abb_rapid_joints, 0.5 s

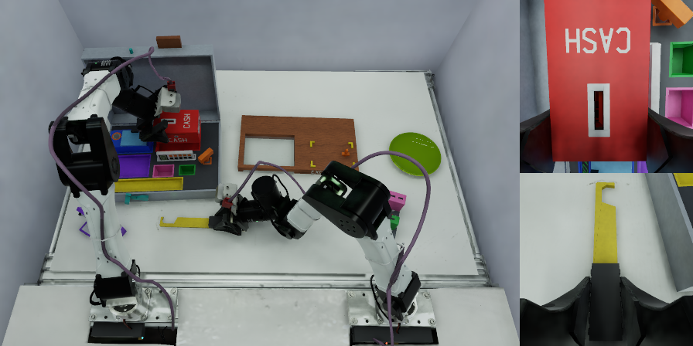R joints 52 125 48 54 -34 -14, 219 123 23, 2 94 -33, 100 -2 0, 30. L joints 7 129 113 -72 42 95, 458 270 117, 9 -66 -74, -100 -4 -9, 72. Camera -166 6 976, 49 0 -87, 1 -100 0
T_ROB_R: MoveAbsJ [52.2,125.1,47.7,54.4,-33.7,-13.7], vmax, fine, tool0;
T_ROB_R: g_MoveTo 29.9;
T_ROB_L: MoveAbsJ [6.6,129.2,112.6,-71.5,42.2,95.3], vmax, fine, tool0;
T_ROB_L: g_MoveTo 71.9;

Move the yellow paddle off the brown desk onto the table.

T_ROB_R: MoveAbsJ [51.9,126.0,48.2,54.4,-34.8,-13.7], vmax, fine, tool0;
T_ROB_R: g_MoveTo 16.2;
T_ROB_L: MoveAbsJ [7.0,130.4,111.0,-69.0,39.7,94.6], vmax, fine, tool0;
T_ROB_L: g_MoveTo 58.7;
